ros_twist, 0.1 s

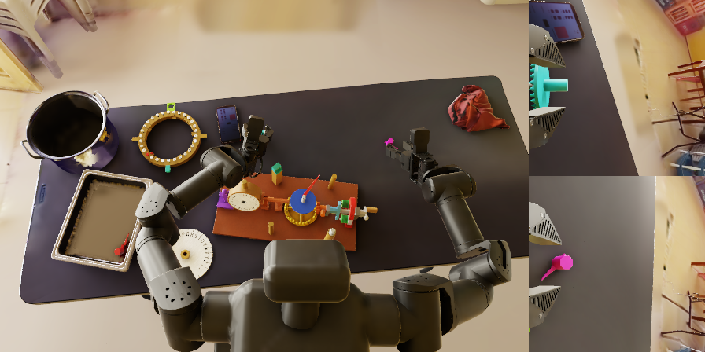R 614 -400 57, 71 12 -70, 16 -99 -1, 51. L 676 101 93, 80 -5 -60, -18 -97 -16, 49. Camera -47 52 1351, 39 2 -92, 1 -100 -2

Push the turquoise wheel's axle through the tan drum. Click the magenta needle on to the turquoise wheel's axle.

right_twist: {linear: {x: 0.000, y: 0.000, z: 0.000}, angular: {x: 0.00, y: 0.00, z: 0.00}}
right_gripper: {position: 0.052}
left_twist: {linear: {x: 0.000, y: 0.000, z: 0.000}, angular: {x: 0.00, y: 0.00, z: 0.00}}
left_gripper: {position: 0.050}
